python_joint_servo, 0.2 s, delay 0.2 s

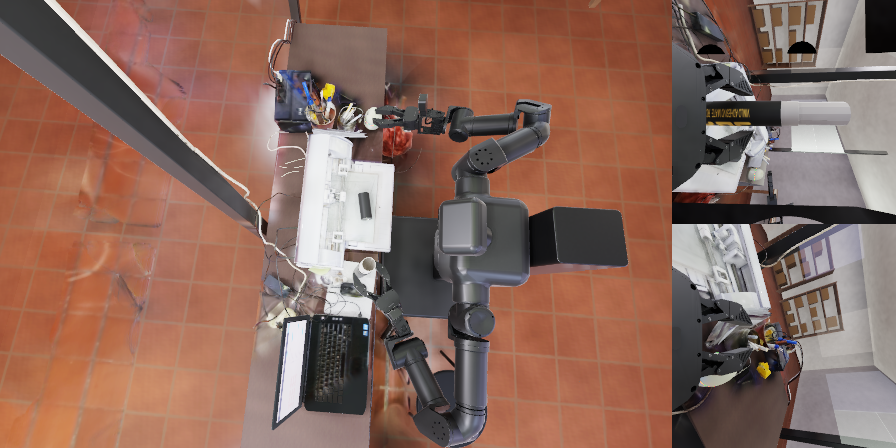R joints -97 -152 135 -129 -69 -17 5, 283 -554 171, 95 -17 -26, -22 -96 -19, 47. L joints 85 90 30 -137 37 -36 16, 310 90 232, 65 -76 0, -76 -65 0, 71. Camera 399 186 1367, 2 -21 -98, -100 -8 0
right.servo_j([-1.688, -2.645, 2.348, -2.256, -1.205, -0.295, 0.083])
right.gripper.move(0.047)
left.servo_j([1.492, 1.578, 0.526, -2.390, 0.654, -0.632, 0.278])
left.gripper.move(0.071)

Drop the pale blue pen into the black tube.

right.servo_j([-1.716, -2.618, 2.360, -2.236, -1.213, -0.292, 0.072])
right.gripper.move(0.039)
left.gripper.move(0.072)
